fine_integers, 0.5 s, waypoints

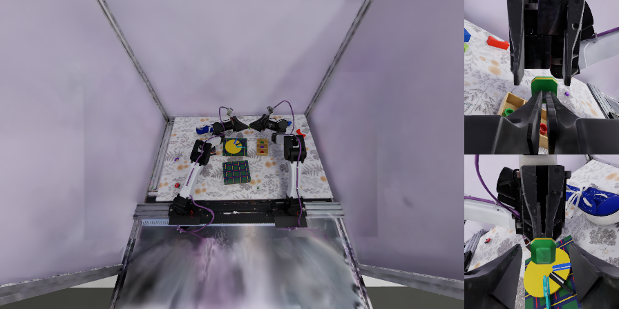R 515 -107 177, 26 95 18, 84 -12 -53, 50. L 511 -71 166, 6 -95 30, -83 11 54, 3. Camera -169 10 958, 50 2 -86, 0 -100 -2
51485,-10710,17689,-13712,-5323,-10451,4973,51077,-7079,16619,11897,-5746,8874,350

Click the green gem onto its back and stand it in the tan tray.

50960,-10284,17168,-13695,-5155,-10250,4956,51158,-7037,16793,11907,-5700,8887,0
